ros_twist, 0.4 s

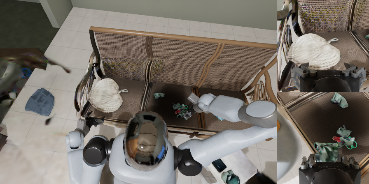R 359 -295 178, 12 16 -98, 82 -57 0, 60. L 303 333 153, 79 -20 -57, -23 -97 2, 102. Camera -124 23 1285, 49 3 -87, 10 -99 2

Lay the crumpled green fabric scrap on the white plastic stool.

right_twist: {linear: {x: -0.102, y: -0.238, z: 0.088}, angular: {x: 0.01, y: 0.01, z: -0.25}}
right_gripper: {position: 0.043}
left_twist: {linear: {x: 0.000, y: 0.000, z: 0.000}, angular: {x: 0.00, y: 0.00, z: 0.00}}
left_gripper: {position: 0.102}
